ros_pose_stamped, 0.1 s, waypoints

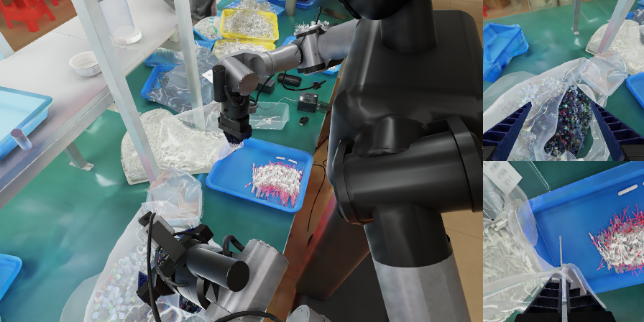R 360 -123 85, 0 0 -100, -97 25 0, 8. L 337 329 234, 77 -20 -61, -27 -96 -2, 103. Camera 99 483 819, 23 -59 -77, -93 -36 0
right_pose: {position: {x: 0.3601, y: -0.1226, z: 0.0853}, orientation: {x: 0.614, y: -0.789, z: 0.001, w: 0.001}}
right_gripper: {position: 0.0078}
left_pose: {position: {x: 0.3375, y: 0.3290, z: 0.2345}, orientation: {x: 0.888, y: -0.127, z: 0.440, w: 0.049}}
left_gripper: {position: 0.1034}

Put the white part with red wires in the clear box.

right_pose: {position: {x: 0.3481, y: -0.2134, z: 0.0963}, orientation: {x: 0.469, y: -0.883, z: -0.002, w: 0.002}}
right_gripper: {position: 0.0000}
